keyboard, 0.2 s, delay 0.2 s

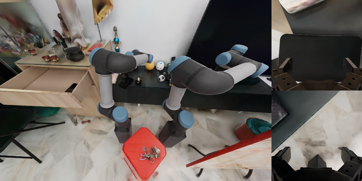R 694 522 609, 1 100 2, 70 1 -72, 85. L -102 634 761, -18 98 10, 46 0 89, 85. Camera 1277, 1 73 68, 100 -1 0

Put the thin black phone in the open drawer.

L> a5 f1 s10 i3 e1 l4
